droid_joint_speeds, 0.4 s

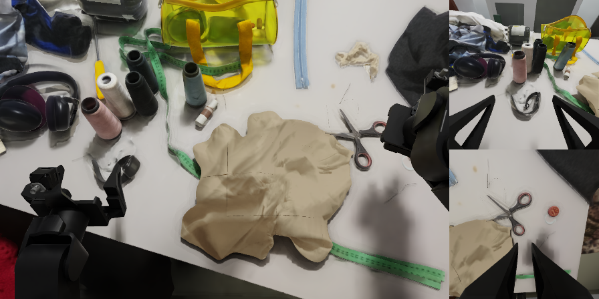R joints -48 39 52 -86 -52 -55 88, 502 -309 102, 16 -5 -99, -35 -94 -1, 22. L joints -2 -4 3 112 6 0 -43, 438 236 108, 92 2 -40, 3 -100 2, 99. Camera 283 -14 632, 36 2 -93, 3 -100 -1

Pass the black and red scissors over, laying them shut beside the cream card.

[0.03, -0.02, 0.17, 0.14, -0.33, 0.01, -0.38, 0.78, 0.00, 0.00, 0.00, 0.00, 0.00, 0.00, 0.00, 0.01]
